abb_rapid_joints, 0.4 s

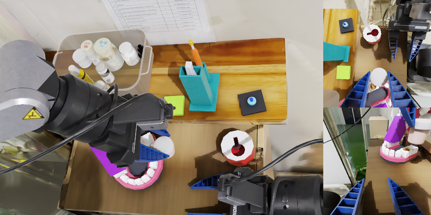R joints -25 -59 40 -102 49 -48 -2, 304 -30 -9, 1 95 -30, 100 -1 0, 47. L joints -97 63 -77 -104 -70 -60 -66, 379 21 95, 4 -45 -89, -100 -9 0, 36. Camera 151 -195 717, 42 31 -85, 14 -95 -28
T_ROB_R: MoveAbsJ [-25.2,-58.5,39.8,-101.9,49.4,-48.1,-2.0], vmax, fine, tool0;
T_ROB_R: g_MoveTo 47.3;
T_ROB_L: MoveAbsJ [-97.4,63.5,-77.1,-104.3,-69.8,-60.2,-65.7], vmax, fine, tool0;
T_ROB_L: g_MoveTo 36.0;

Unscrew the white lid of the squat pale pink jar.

T_ROB_R: MoveAbsJ [-25.0,-58.4,39.6,-101.9,49.5,-48.2,-1.9], vmax, fine, tool0;
T_ROB_R: g_MoveTo 47.5;
T_ROB_L: MoveAbsJ [-92.1,60.4,-74.4,-105.2,-67.9,-63.1,-49.5], vmax, fine, tool0;
T_ROB_L: g_MoveTo 0.0;
